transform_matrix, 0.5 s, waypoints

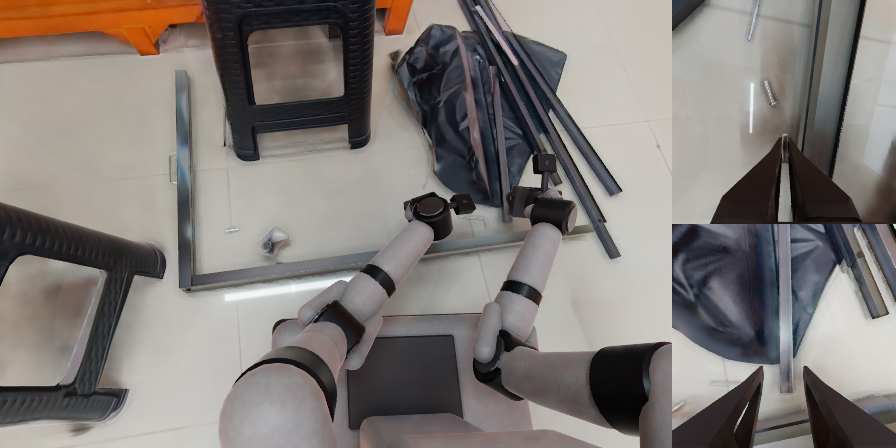R 463 -351 78, 49 -5 -87, -10 -99 0, 40. L 393 -122 51, -12 -29 -95, -97 -17 18, 6. Camera 148 147 929, 30 -6 -95, -5 -100 5
right matrix: 0.863 -0.101 0.494 0.463 -0.088 -0.995 -0.050 -0.351 0.497 0.000 -0.868 0.078; gripper: 0.040
left matrix: 0.217 -0.968 -0.125 0.393 -0.941 -0.173 -0.292 -0.122 0.261 0.180 -0.948 0.051; gripper: 0.006

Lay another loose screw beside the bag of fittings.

right matrix: 0.860 -0.103 0.499 0.464 -0.088 -0.995 -0.053 -0.351 0.502 0.002 -0.865 0.080
left matrix: 0.218 -0.968 -0.128 0.398 -0.942 -0.174 -0.286 -0.119 0.254 0.183 -0.950 0.105; gripper: 0.000
